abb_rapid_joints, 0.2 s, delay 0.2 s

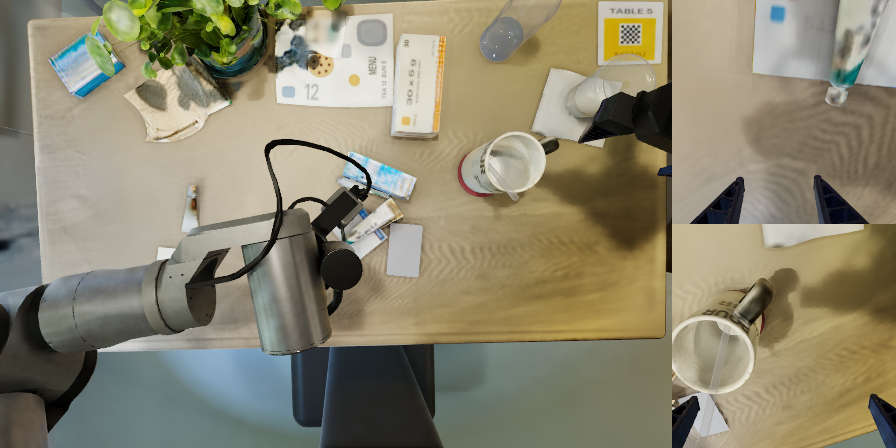R joints -85 -77 75 -90 -101 83 -33, 388 -314 244, 0 0 -100, -41 -91 1, 102. L joints -55 40 -64 -113 57 93 55, 266 90 86, 0 -1 -100, -71 -70 0, 43. Camera 333 25 699, -5 2 -100, -3 -100 -2
T_ROB_R: MoveAbsJ [-84.7,-77.4,75.4,-90.1,-100.8,82.6,-33.1], vmax, fine, tool0;
T_ROB_R: g_MoveTo 102.5;
T_ROB_L: MoveAbsJ [-55.2,39.5,-63.9,-112.8,56.8,93.1,54.7], vmax, fine, tool0;
T_ROB_L: g_MoveTo 42.6;

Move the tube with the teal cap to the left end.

T_ROB_R: MoveAbsJ [-84.7,-77.5,75.3,-90.2,-101.0,82.6,-33.1], vmax, fine, tool0;
T_ROB_R: g_MoveTo 103.4;
T_ROB_L: MoveAbsJ [-62.4,32.2,-67.8,-104.8,59.6,91.7,58.3], vmax, fine, tool0;
T_ROB_L: g_MoveTo 42.2;
